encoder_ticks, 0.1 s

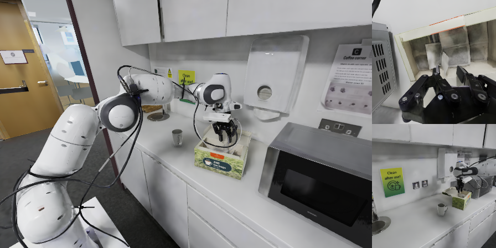R joints -1 37 -17 -66 3 104 -18, 720 -186 144, 0 -16 -99, -4 99 -16, 44. Camera 54 -540 587, 65 63 -42, 68 -73 -3
2036,2470,1858,1296,2080,3236,1847,44

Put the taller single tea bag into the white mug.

2057,2469,1842,1235,2058,3304,1877,41
